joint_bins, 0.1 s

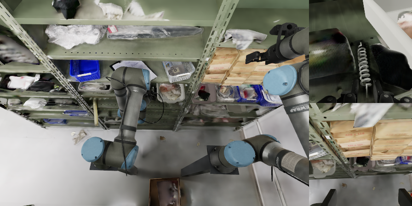R joints -74 -55 -110 -79 84 16, 374 -410 918, 48 1 -88, -2 -100 -2, 88. L joints -98 -168 -112 58 84 6, 585 104 267, 73 -23 -65, -30 -95 0, 25. Camera -138 45 1442, 48 2 -88, 3 -100 -1

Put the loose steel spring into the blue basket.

128 128 128 128 128 128 255 128 128 129 127 128 128 73
